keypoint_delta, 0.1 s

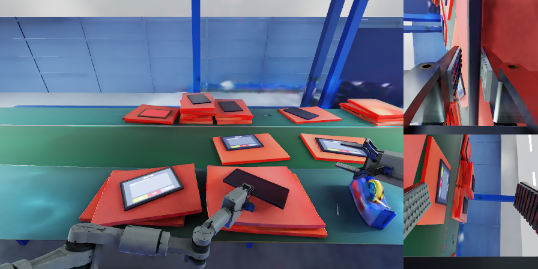R 497 373 512, -66 14 74, -10 -99 10, 78. L 191 538 491, 59 33 74, -19 94 -27, 18. Base. Camera 638, 0 50 87, 100 0 0

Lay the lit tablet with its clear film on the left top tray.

R500500500501504500500495501 L502496502496518491503502499 B500500500
